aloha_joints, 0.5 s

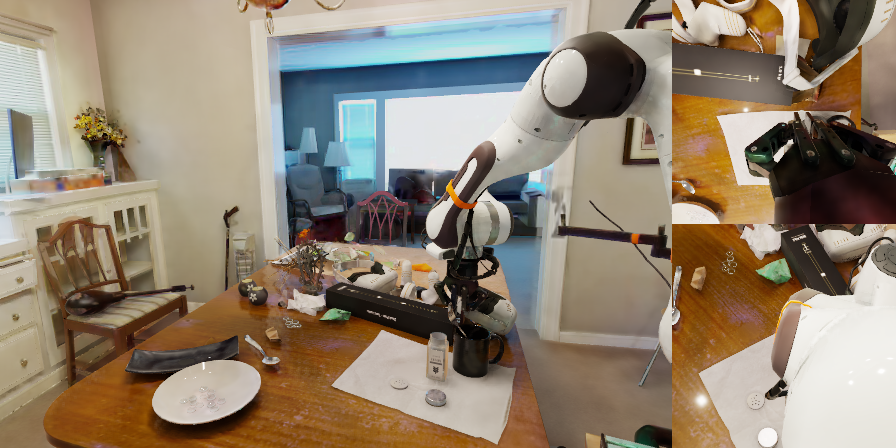R joints -38 18 -10 -125 7 145 -140, 381 -431 97, 3 -5 -100, -100 6 -3, 15. Camera 225 542 535, 45 -87 -20, -89 -46 -1
[-0.663, 0.310, -0.176, -2.176, 0.123, 2.535, -2.449, 0.17]

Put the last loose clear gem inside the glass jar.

[-0.615, 0.141, -0.218, -2.164, 0.036, 2.332, -2.121, 0.00]
